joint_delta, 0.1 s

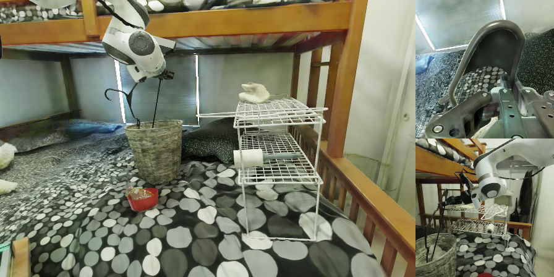R joints 44 13 -14 -104 108 153 80, 656 437 475, 53 80 -29, 76 -60 -26, 8. Camera 217 -492 503, 57 77 -29, 80 -60 -2

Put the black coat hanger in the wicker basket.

R502561502556454535597492
